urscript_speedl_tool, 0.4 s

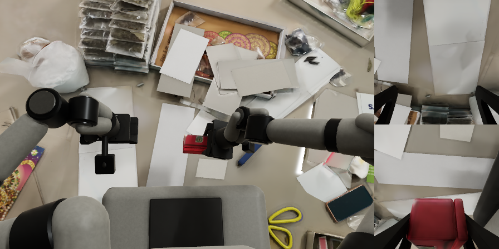R 106 812 207, -42 91 3, -8 0 -100, 49. L -148 723 203, -2 100 1, -100 -1 -3, 89. Camera 999, 6 95 32, 100 -6 0

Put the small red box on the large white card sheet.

speedl(in_tool([-0.040, 0.005, 0.021, -0.07, 0.01, -0.17]), a=5) # right
rq_move(233) # right
speedl(in_tool([0.000, 0.000, 0.000, 0.00, 0.00, 0.00]), a=5) # left
rq_move(3) # left
